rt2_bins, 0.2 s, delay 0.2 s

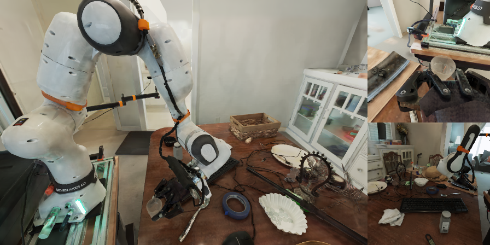R 236 -157 104, -86 -13 -49, -18 98 5, 49. Camera 238 -499 609, 28 85 -45, 95 -32 -1

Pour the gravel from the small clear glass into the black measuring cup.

0 128 127 116 127 128 128 228
